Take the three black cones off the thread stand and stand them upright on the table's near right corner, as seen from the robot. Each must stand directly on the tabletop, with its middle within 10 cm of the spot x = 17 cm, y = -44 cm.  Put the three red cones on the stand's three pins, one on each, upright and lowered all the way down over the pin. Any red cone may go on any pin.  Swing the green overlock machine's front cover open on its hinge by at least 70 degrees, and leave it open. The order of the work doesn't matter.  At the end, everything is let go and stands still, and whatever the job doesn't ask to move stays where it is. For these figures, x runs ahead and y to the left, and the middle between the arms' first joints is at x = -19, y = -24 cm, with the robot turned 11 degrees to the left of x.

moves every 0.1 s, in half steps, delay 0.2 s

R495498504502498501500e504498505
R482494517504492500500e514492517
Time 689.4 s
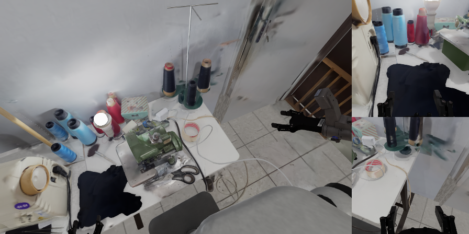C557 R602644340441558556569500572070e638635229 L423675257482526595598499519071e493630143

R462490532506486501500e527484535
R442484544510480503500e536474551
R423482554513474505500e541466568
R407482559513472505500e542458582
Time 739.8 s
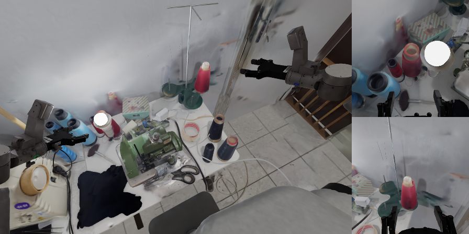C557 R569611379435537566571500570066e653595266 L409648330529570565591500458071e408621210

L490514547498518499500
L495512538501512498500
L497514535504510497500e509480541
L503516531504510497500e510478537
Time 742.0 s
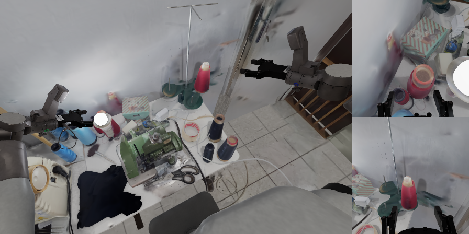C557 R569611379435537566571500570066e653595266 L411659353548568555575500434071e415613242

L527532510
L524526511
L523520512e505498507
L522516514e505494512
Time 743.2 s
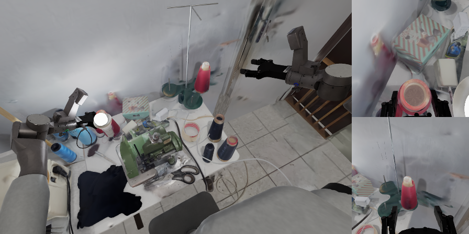C557 R569611379435537566571500570066e653595266 L420669357549568554575499434059e418616245

L496472528
L501458537
L501456537
L501446523
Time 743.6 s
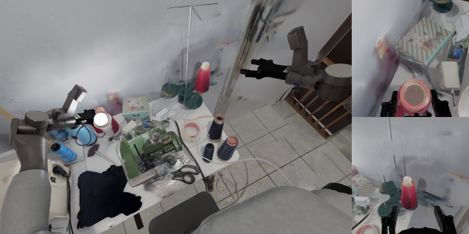C557 R569611379435537566571500570066e653595266 L420666361549568554575499434059e419614248

L505436512
L513422505
L517412502
L524398506
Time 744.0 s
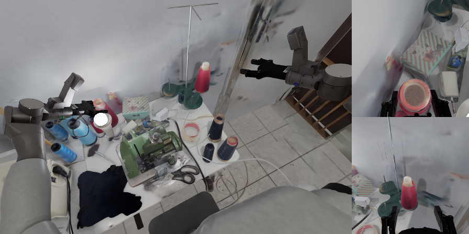C557 R569611379435537566571500570066e653595266 L421655364549568554575499434059e422609253

L529390509
L520428509
L509472505
L502498501
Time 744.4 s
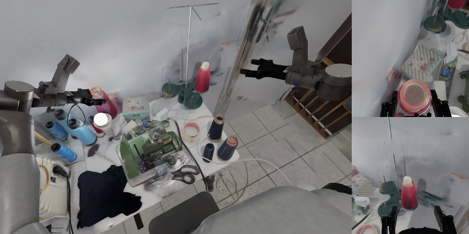C557 R569611379435537566571500570066e653595266 L425637365548568555575500434059e420602252

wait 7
L510496507e504498505
L537486529504498497490e513496514
L576474553507498495490e522492526
L615466569507500495490e536490538
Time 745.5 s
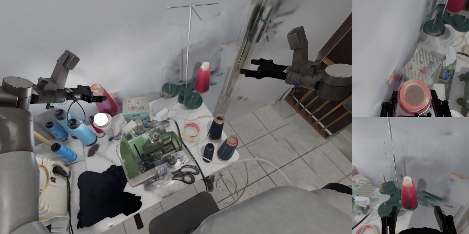C557 R569611379435537566571500570066e653595266 L427635367548568556575500434059e421600253

L647462577507500495490e547486548
L673460575508500493490e555484550
L688468561505500496490e562484549
L696478545e569482549
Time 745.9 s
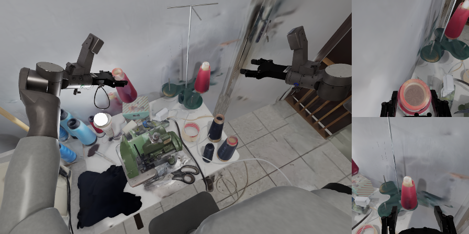C557 R569611379435537566571500570066e653595266 L451627382550561561577500436059e429598261

L701488527496502500490e575480547
L694498507494502503490e576480541
L677508489492504507490e571482532
L654516476491506509490e565484526
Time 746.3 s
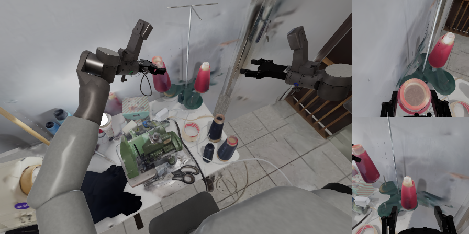C557 R569611379435537566571500570066e653595266 L490623391551561561578498437059e443595270

L623518474493504510490e556488519
L590516476494502511490e543492514
L552512483496502507490e526494507
L520506493e508498502
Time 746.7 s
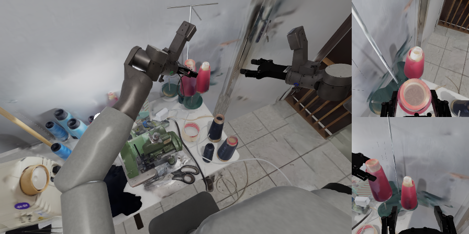C557 R569611379435537566571500570066e653595266 L519626387548567557577499436059e455592275

hold
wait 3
L497526501
L498552499
L499568497
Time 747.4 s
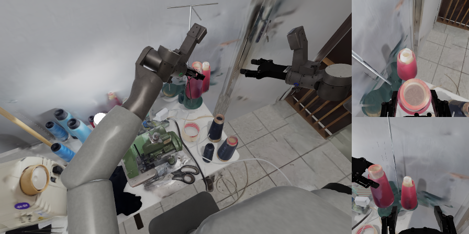C557 R569611379435537566571500570066e653595266 L524628386547568556576500435059e458593276

L498568499
L498552499
L498538499
L500520500
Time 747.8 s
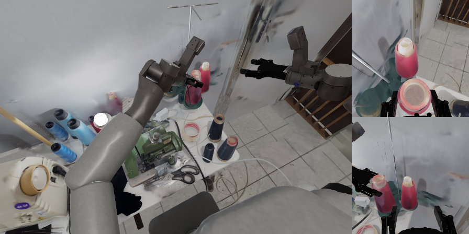C557 R569611379435537566571500570066e653595266 L524640385547569555576500435059e457598276

L498514499
L500506500501500498514
L497502501500500500512
L497500501500500500509e498490499
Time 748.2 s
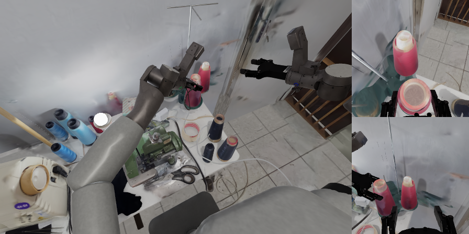C557 R569611379435537566571500570066e653595266 L524643385547568555576500435060e456600276

hold
L497502501
hold
hold
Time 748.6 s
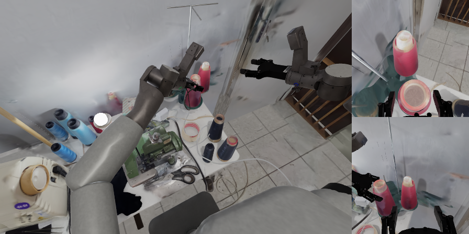C557 R569611379435537566571500570066e653595266 L524643385547568556576500435069e456599276

L479476475
L461452454
L451434448
L455432444
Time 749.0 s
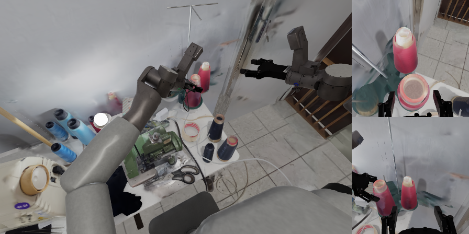C557 R569611379435537566571500570066e653595266 L520639381547569555577499436069e450598274

L474458468
L494484490e489484492
L504500497e498488499
hold
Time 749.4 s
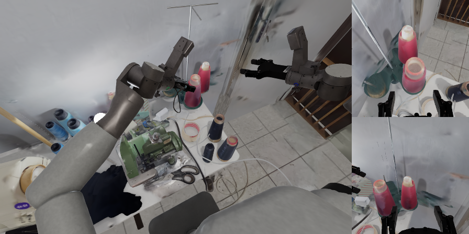C557 R569611379435537566571500570066e653595266 L514631374547568556576499436069e441596269

hold
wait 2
L460514510499496506500e491496495
L350550530496484520500e469490481
L207588537490468535500e446482462
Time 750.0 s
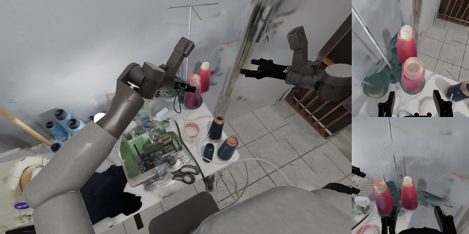C557 R569611379435537566571500570066e653595266 L513631374547569556576500435069e439594268

L281560522491474525500e461488472
L242556494487470527500e459486466
L169564455480466537500e449480452
L234546463485466528500e459488462
